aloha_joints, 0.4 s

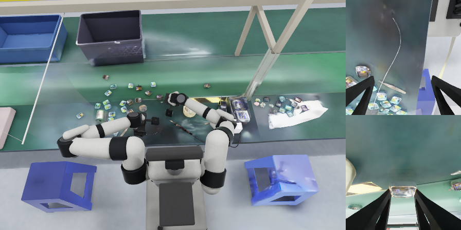R joints -38 21 -55 -90 -75 -16 -75, 521 -26 39, 40 -14 -91, 32 95 0, 36. L joints -53 73 -75 -142 -7 59 -58, 299 178 114, -2 0 -100, -100 0 2, 89. Camera -181 8 1202, 46 -1 -89, -5 -100 -1
[-0.931, 1.273, -1.302, -2.475, -0.124, 1.030, -1.019, 0.99, -0.661, 0.367, -0.960, -1.576, -1.314, -0.277, -1.313, 0.40]

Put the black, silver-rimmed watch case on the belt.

[-0.931, 1.273, -1.302, -2.475, -0.124, 1.030, -1.019, 0.99, -0.707, 0.384, -0.939, -1.615, -1.261, -0.299, -1.357, 0.29]
